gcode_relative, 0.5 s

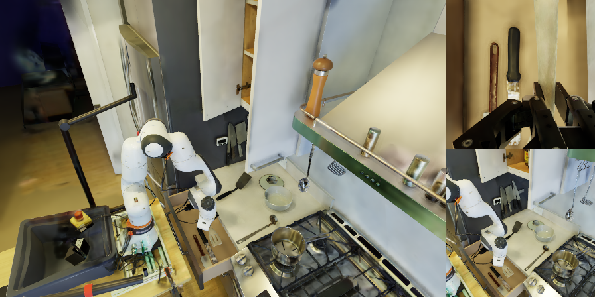R 341 -63 32, 13 38 -92, 99 -1 13, 19. Camera -19 -980 1290, 36 72 -59, 89 -45 0

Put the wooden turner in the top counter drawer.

G91 G1 X12.6 Y-0.2 Z-57.5 A-1.7 B-3.8 C-0.3 S0.0
